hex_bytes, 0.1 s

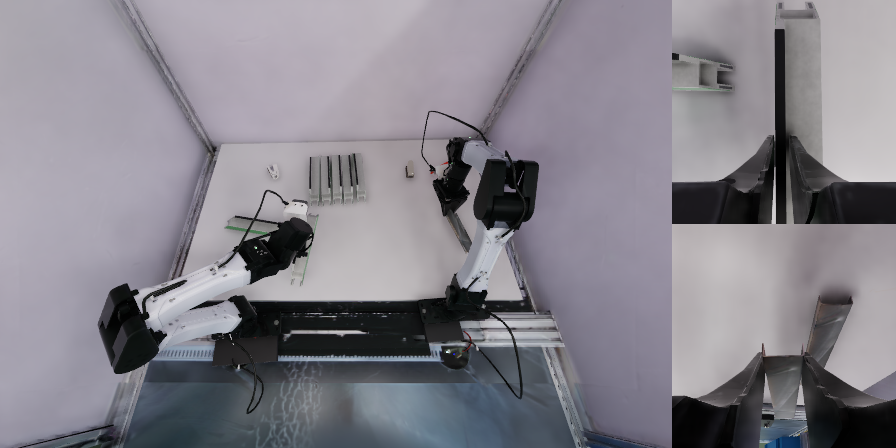R 367 790 497, 1 100 -7, 97 0 25, 26. L -130 715 352, 11 64 76, 99 3 -17, 7. Camera 852, -3 87 49, 100 3 0

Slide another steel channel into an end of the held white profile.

8007787FE81D80D909FFF7E78627ED7128138B9FFF
